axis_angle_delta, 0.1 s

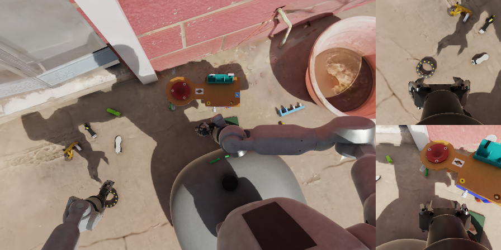R 354 16 95, 33 20 -92, 22 -97 -13, 66. L 186 512 99, 1 0 -100, 81 -59 1, 96. Camera 312 99 1142, 5 -2 -100, -32 -95 0

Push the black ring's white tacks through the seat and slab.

right position: 0.2 -0.3 -0.1; rotation: 0.11 -0.24 0.96 0.3; gripper: 6.6
left position: -1.4 1.6 -0.3; rotation: 0.31 0.20 0.93 1.6; gripper: 9.7
